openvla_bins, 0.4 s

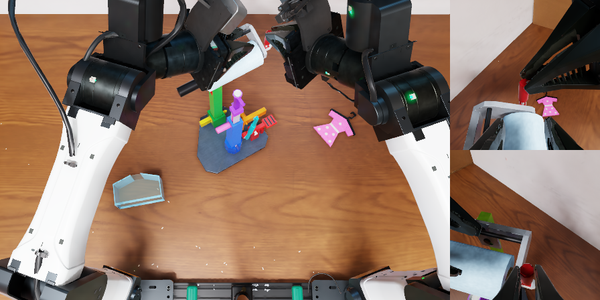R 79 -179 593, -61 -45 66, 71 -67 21, 9. L 25 -165 578, 80 -30 52, 50 82 -30, 27. Camera 909, 0 -33 -94

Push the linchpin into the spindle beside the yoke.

128 130 133 128 128 128 0 128 128 128 128 128 128 76
